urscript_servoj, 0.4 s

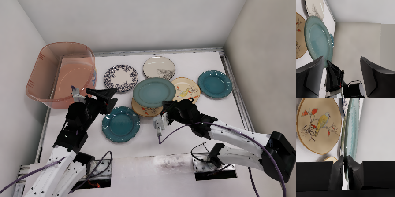R joints 47 62 28 7 -3 -78, 261 -72 168, 58 67 -46, 46 19 87, 5. L joints -23 37 31 -5 5 -86, 260 157 283, 89 -41 -20, 15 -15 98, 65. Camera -133 32 940, 49 -3 -87, -6 -100 0
servoj([0.8146, 1.0847, 0.4892, 0.1172, -0.0471, -1.3595]) # right
rq_move(240) # right
servoj([-0.3989, 0.6386, 0.5373, -0.0940, 0.0849, -1.4964]) # left
rq_move(65) # left

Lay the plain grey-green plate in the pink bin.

servoj([0.7338, 1.1486, 0.5614, 0.2569, -0.2548, -1.5019]) # right
rq_move(255) # right
rq_move(67) # left
